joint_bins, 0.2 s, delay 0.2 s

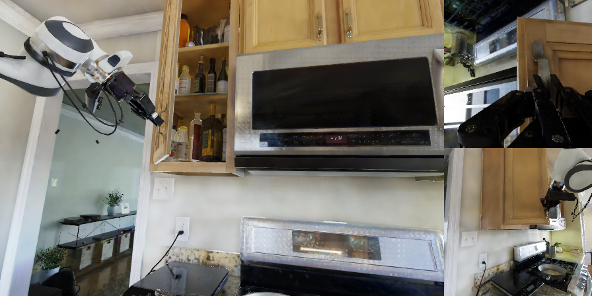R joints -11 -39 20 -124 -26 127 51, 491 33 610, 69 -44 -57, 55 83 1, 13. Camera 5 -423 421, 89 43 18, 43 -90 4

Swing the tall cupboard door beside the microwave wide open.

123 128 145 138 129 107 143 0
